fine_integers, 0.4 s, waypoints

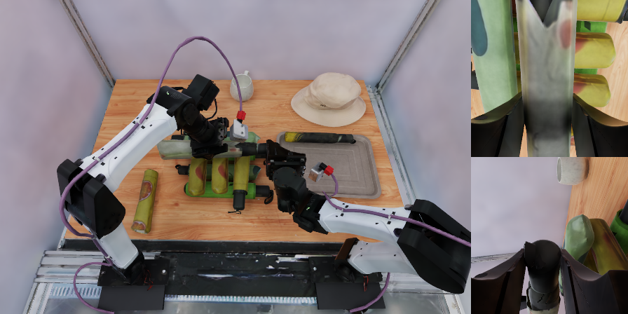R 310 -101 191, 99 -5 -15, -16 -1 -99, 34. L 308 76 193, 9 -41 -91, -99 2 -11, 43. Camera -110 -2 859, 51 1 -86, -1 -100 -2
30950,-10122,19102,-13147,13491,-11788,3436,30756,7616,19255,19849,-20723,5369,4337

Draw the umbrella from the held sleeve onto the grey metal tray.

30011,-19497,17388,-14314,13305,-11163,972,30309,18576,19747,20165,-20331,5162,2428
